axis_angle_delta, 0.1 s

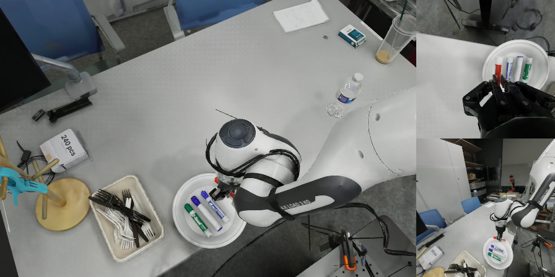R 482 78 69, -3 0 -100, -14 99 0, 17. Camera 277 276 934, 40 -24 -89, -53 -85 0

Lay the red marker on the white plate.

position: 0.3 1.2 -0.9; rotation: 0.19 -0.94 -0.29 1.7; gripper: 0.0
